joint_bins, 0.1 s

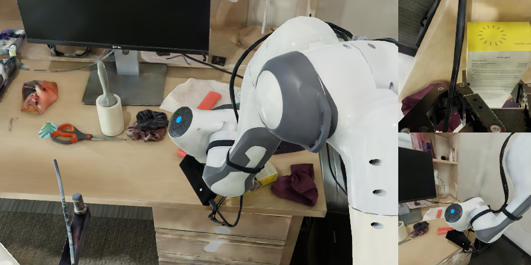R joints 5 39 7 -114 -66 136 140, 586 28 18, 17 -54 -82, 95 31 0, 49. Camera -137 266 936, 70 -10 -71, -14 -99 0

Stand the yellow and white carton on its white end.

127 123 130 127 131 125 125 142
